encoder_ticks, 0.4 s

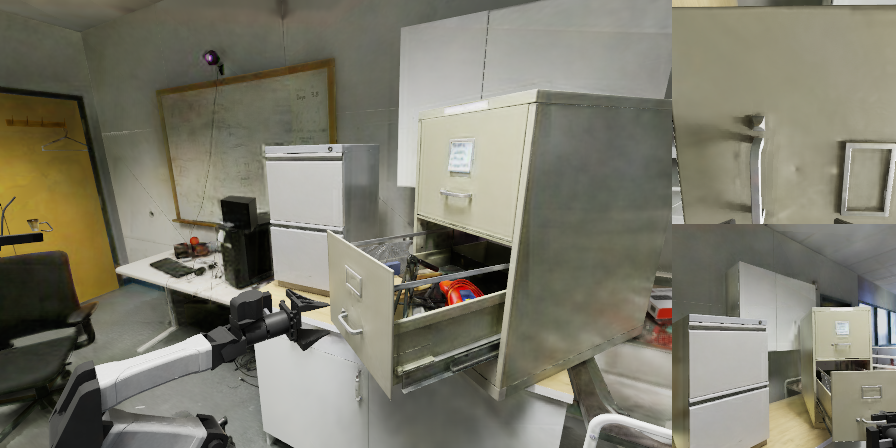R joints -14 43 36 6 13 -90, 279 -153 249, 89 -45 -3, 3 -1 100, 74. Camera -270 -538 663, 82 52 -24, 53 -85 -3
1888,2533,2453,2111,2192,1023,74

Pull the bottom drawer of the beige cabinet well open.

done
